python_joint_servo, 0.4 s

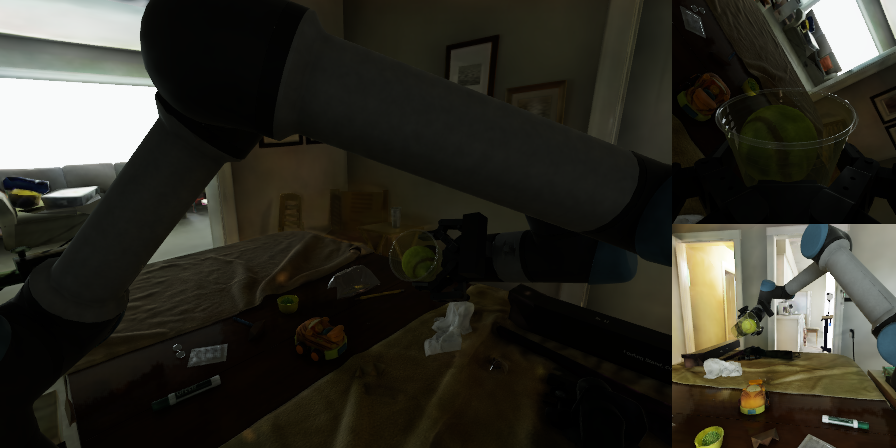R joints -221 -48 68 -47 -44 141, 620 -123 244, 1 95 -31, 51 26 82, 85. Camera 121 -455 477, 63 73 -26, 75 -66 -2
arm.servo_j([-3.856, -0.831, 1.180, -0.818, -0.760, 2.453])
arm.gripper.move(0.085)

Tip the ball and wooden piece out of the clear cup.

arm.servo_j([-3.879, -0.718, 1.336, -1.090, -0.720, 2.258])
